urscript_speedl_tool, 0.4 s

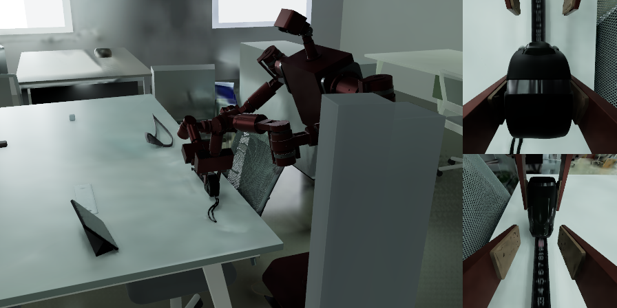R -102 759 1870, 29 53 -80, -94 -1 -35, 40. L -78 766 1796, -11 93 36, 94 -2 34, 44. Camera 844, 0 34 94, 100 0 0

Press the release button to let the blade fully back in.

speedl(in_tool([0.001, 0.007, 0.030, -0.01, 0.00, 0.01]), a=5) # right
rq_move(215) # right
speedl(in_tool([0.000, 0.000, 0.000, 0.00, 0.00, 0.00]), a=5) # left
rq_move(153) # left
